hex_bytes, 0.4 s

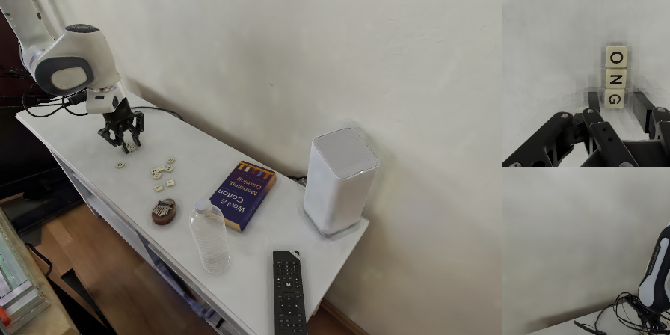R -388 547 672, 0 100 0, 64 0 77, 35. Camera 563, -2 70 72, 100 3 0

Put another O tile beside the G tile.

63E7A56C77FE800A4D96D
